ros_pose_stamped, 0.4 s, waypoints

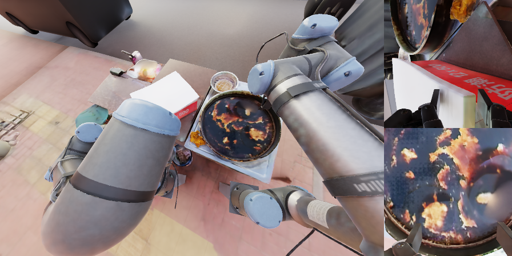R 475 -239 285, 0 0 -100, 100 -2 0, 87. L 316 370 180, 54 -62 -57, -37 44 -82, 47. Camera 82 2 767, 38 15 -91, 17 -98 -9
right_pose: {position: {x: 0.4747, y: -0.2395, z: 0.2849}, orientation: {x: 0.714, y: 0.700, z: -0.002, w: 0.000}}
right_gripper: {position: 0.0872}
left_pose: {position: {x: 0.3157, y: 0.3705, z: 0.1803}, orientation: {x: -0.307, y: 0.832, z: -0.432, w: 0.164}}
left_gripper: {position: 0.0468}

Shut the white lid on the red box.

right_pose: {position: {x: 0.4748, y: -0.2394, z: 0.2847}, orientation: {x: 0.714, y: 0.700, z: -0.002, w: 0.001}}
right_gripper: {position: 0.0870}
left_pose: {position: {x: 0.2871, y: 0.4020, z: 0.2110}, orientation: {x: -0.307, y: 0.832, z: -0.432, w: 0.165}}
left_gripper: {position: 0.0873}
